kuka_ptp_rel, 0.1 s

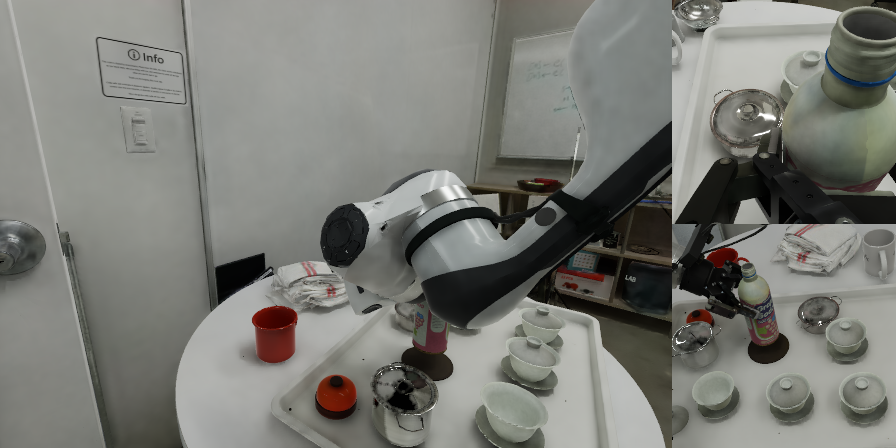R joints 38 59 -20 -82 -36 108 -45, 632 58 150, 0 -85 -53, -100 0 0, 67. Camera 425 611 435, 61 -75 -26, -77 -64 2

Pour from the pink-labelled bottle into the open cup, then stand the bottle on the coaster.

PTP_REL {A1 0.54, A2 -0.14, A3 -0.04, A4 -0.43, A5 0.44, A6 -0.34, A7 2.47}
GRIP(27.0)
